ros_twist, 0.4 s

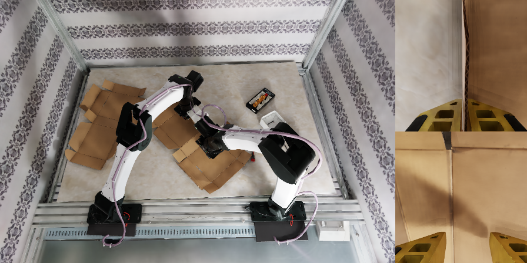R 265 -38 21, 28 27 -92, -67 -63 -39, 35. L 420 22 42, 11 -9 -99, -67 73 -14, 1. Camera -169 -28 936, 49 2 -87, -1 -100 -2

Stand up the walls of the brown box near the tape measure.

right_twist: {linear: {x: 0.000, y: 0.000, z: 0.000}, angular: {x: 0.02, y: -0.01, z: 0.01}}
right_gripper: {position: 0.036}
left_twist: {linear: {x: -0.009, y: -0.007, z: 0.022}, angular: {x: 0.00, y: 0.00, z: 0.00}}
left_gripper: {position: 0.000}
